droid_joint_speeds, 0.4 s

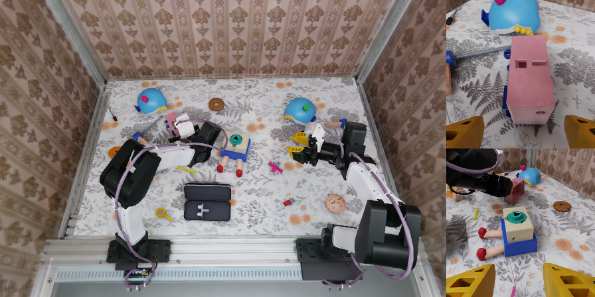R joints -9 72 36 -6 -67 -40, 296 -195 185, 43 86 -27, 90 -44 1, 36. L joints -36 108 58 -7 -55 -49, 404 183 83, 73 48 -49, 54 -84 -2, 61. Camera -154 6 958, 49 2 -87, 0 -100 -3

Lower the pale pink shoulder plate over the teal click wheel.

[0.00, 0.00, 0.00, 0.00, 0.00, 0.00, 0.61, 0.07, 0.07, -0.01, 0.18, 0.04, 0.11, 0.34]
